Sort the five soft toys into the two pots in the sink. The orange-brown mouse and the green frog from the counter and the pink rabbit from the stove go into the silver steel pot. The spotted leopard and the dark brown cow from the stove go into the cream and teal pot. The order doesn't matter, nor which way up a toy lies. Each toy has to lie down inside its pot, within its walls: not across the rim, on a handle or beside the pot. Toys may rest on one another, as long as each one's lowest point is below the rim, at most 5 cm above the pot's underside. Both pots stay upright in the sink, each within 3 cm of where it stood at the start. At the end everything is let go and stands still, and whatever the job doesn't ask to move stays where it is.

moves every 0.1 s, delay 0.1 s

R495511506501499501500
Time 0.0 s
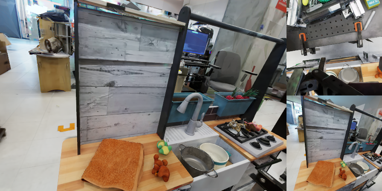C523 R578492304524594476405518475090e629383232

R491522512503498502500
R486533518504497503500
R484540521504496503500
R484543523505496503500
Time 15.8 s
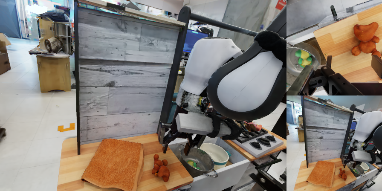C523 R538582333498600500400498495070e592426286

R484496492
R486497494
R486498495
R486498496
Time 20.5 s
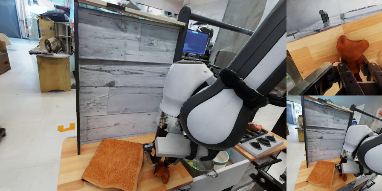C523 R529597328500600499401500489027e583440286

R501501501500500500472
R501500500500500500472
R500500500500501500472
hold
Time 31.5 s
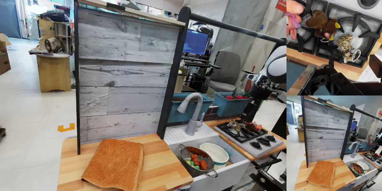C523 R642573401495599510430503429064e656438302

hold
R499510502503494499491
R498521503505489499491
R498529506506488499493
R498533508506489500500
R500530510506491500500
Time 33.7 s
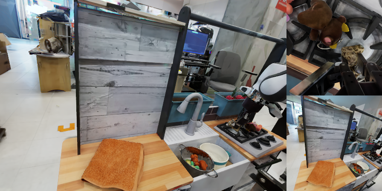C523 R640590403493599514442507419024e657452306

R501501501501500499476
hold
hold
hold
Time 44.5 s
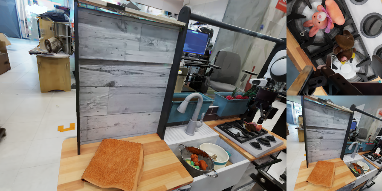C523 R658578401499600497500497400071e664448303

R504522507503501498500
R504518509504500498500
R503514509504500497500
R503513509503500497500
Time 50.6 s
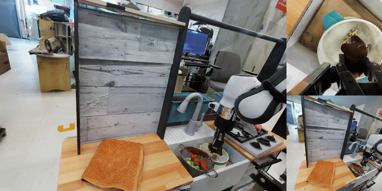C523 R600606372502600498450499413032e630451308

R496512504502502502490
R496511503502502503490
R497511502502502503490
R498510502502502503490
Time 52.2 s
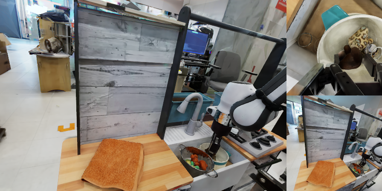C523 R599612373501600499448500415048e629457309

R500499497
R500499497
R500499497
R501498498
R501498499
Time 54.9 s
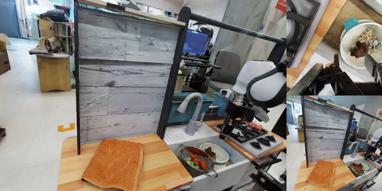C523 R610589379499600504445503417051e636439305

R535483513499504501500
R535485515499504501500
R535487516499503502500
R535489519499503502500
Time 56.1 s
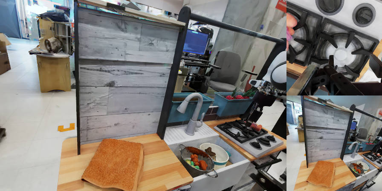C523 R647577394498600507435504424064e655436302

R538502529501504503500
R538502529501504503506
R539502529501504503506
R536502528501504503506
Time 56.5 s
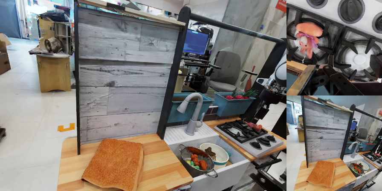C523 R659575400498600509433505426070e660439302

R532503526500503503500
R527504523500503503500
R518506519500502502500
R515506517
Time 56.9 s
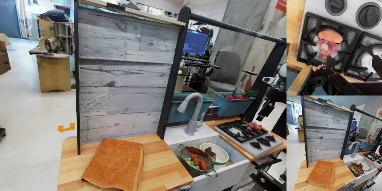C523 R667574404497599510431505428072e663442301

R512506515
R512505514
R513505513
R513505512500502502500
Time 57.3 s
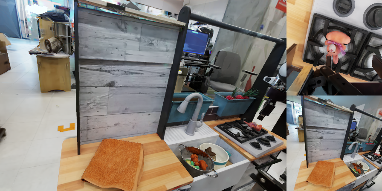C523 R670573407497599511430506428072e664444302

R513505512500502503500
R512505511500502503500
R512505511
R509506509
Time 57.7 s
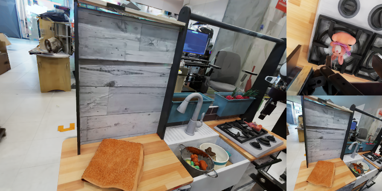C523 R673573408497599511430506429072e665445302

R506506508
R504506507
R503506506
R504506506
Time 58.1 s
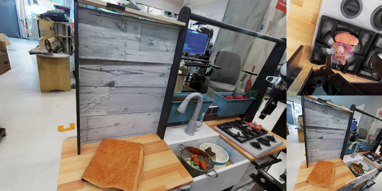C523 R674573409496599511429505429072e666447302

R505505507
R505502507
R504500506
R502498504
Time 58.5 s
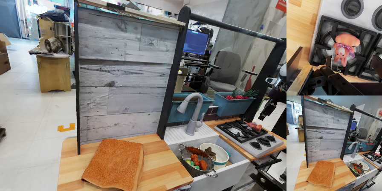C523 R675575410495599511429504430072e666450302

R500497502
R499498500
R499499499
R500499498
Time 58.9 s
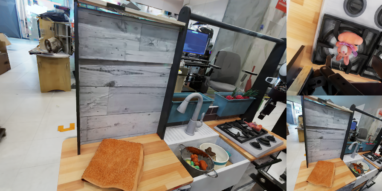C523 R675575411494599511429504430072e666450302

R500500498
R500499498
R500499498
R500499498
R500500498
R500500498
R498509501499507500500
R496518503499516501500
R496528506499522501500
R496532509499524502500
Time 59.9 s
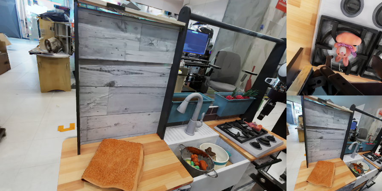C523 R674576410495599510425503434072e666451303

R497528512500520502500
R499525513502514502500
R501521513502510501500
R503518513502507501500
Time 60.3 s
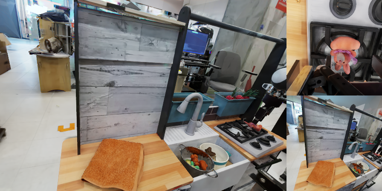C523 R673584410495600508416500446072e663457304

R503516512502506500500
R502515511502505500500
R501514510502505501500
R500514510502504501500
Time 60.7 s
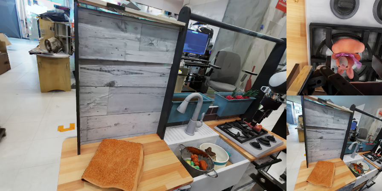C523 R673588411495599509415501447072e663462305

R501514510502504501500
R501511509502504501460
R501508509502504501460
R501505508501504501460
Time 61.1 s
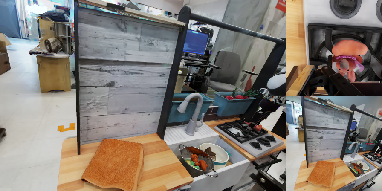C523 R673591412495599509415501448059e662465305

R501503508501504500460
R500503507501504501460
R500503506501504501460
R500504504501503501460
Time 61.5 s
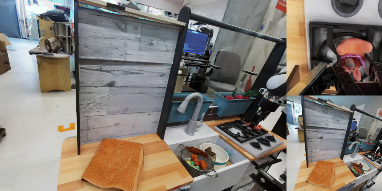C523 R673591413495599510414501449040e662466305

R500503502500502500460
R500502501500501500460
hold
hold
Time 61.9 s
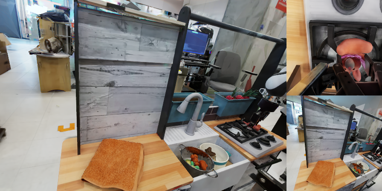C523 R673591414495599511413501450040e661467305

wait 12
R499488498
R498475498
R490465492
R483456487
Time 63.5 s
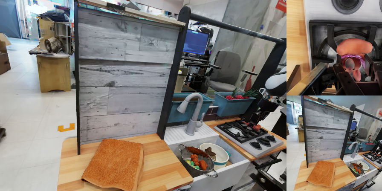C523 R673591414495599511413501450040e661466306

R473457481499501499490
R466461475
R461469471
R461476467500500498490
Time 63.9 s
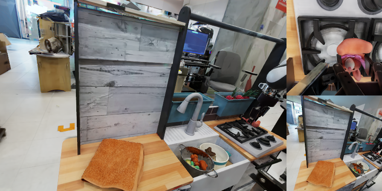C523 R665583411494599509413499451040e660455305

R463481466
R465484466500499497490
R465486467500499497490
R466486468500499497490
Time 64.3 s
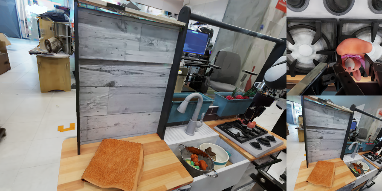C523 R652582403494600507413498451040e656446305

R466487469501499497490
R466487470501499497490
R466488470501499497490
R465488470501499497490
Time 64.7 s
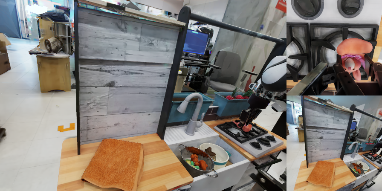C523 R640583394494600505413497451040e651441305

R465488471502499497490
R465488472502499497490
R464488472502499497490
R464488472502499497490
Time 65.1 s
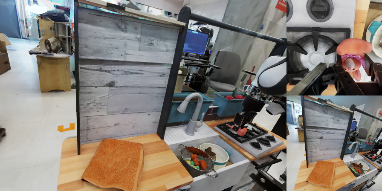C523 R627585385495600503413497451040e644436304

R464488472502499497490
R464488473502499497490
R464488473
R464488473502499498490
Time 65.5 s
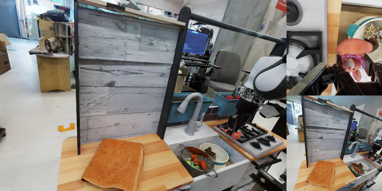C523 R616586378496600502413498451040e637434304

R464489473
R464489473501499498490
R464489474
R464489474
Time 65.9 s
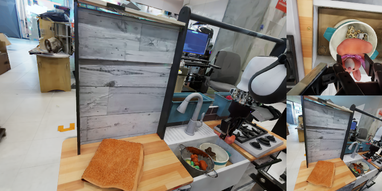C523 R605587370497600501413498452040e630432303

R463490474
R463491474502499499490
R463492474
R463493475
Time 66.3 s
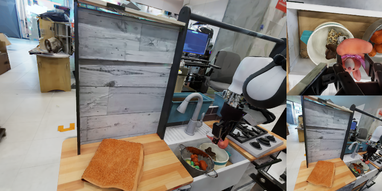C523 R593588363498600499413498452040e622431301

R463494475502499499490
R463496475
R463500476501499500490
R463503477
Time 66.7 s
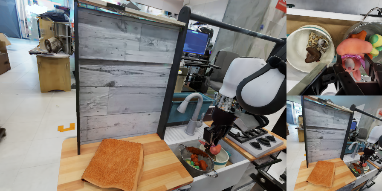C523 R581589355500600498413499451040e614431300

R475502485
R480509488
R484513492
R485516494502500501490
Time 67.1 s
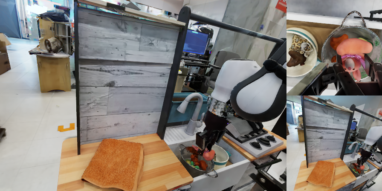C523 R573593348500600498413499451040e608433298

R487517497
R489516502
R491513506
R492510507503499501490
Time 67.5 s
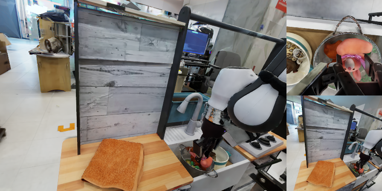C523 R572598346501600497413499451040e606436299

R492508507503499501490
R492507507503499501490
R492507506503499501490
R492507506503500502490
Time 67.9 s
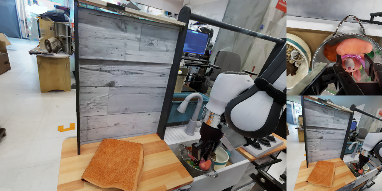C523 R572602346501600497413500451040e605440300

R492504506503500502516
R492501506503500502516
R493498506502500502516
R493497506502500502510
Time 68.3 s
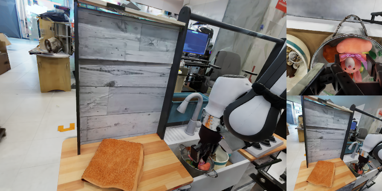C523 R572604346501600497413499451051e605442300

R493496506
R493496505
R494497504
R495497502
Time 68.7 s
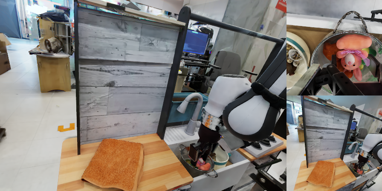C523 R571603348500600498413499451056e605442300

R496498500
R497499499
R499499499
hold
